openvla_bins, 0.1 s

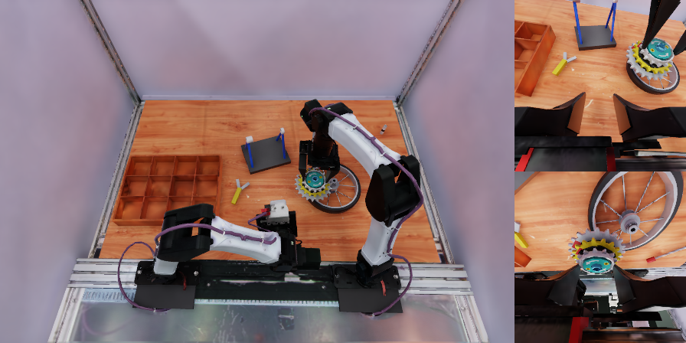R 186 17 921, 0 52 86, 100 8 -5, 69. L 59 140 893, -2 -66 75, 99 -11 -7, 59. Camera 936, -2 -51 -86

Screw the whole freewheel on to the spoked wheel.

134 125 129 128 123 120 82 136 121 134 126 129 120 141
